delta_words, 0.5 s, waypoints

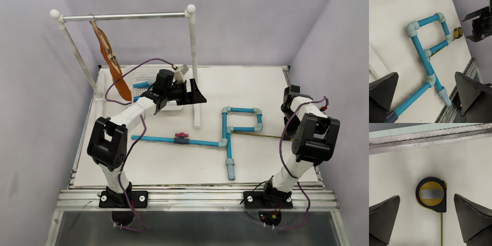R 521 898 477, 64 77 -8, -12 0 -99, 82. L 57 765 549, 81 43 40, 57 -71 -41, 84. Camera 967, 0 87 49, 100 0 0

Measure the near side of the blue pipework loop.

R left 30 up 62 tipnear 1 cw 1 tipleft 1 L right 0 cw 1 open 1
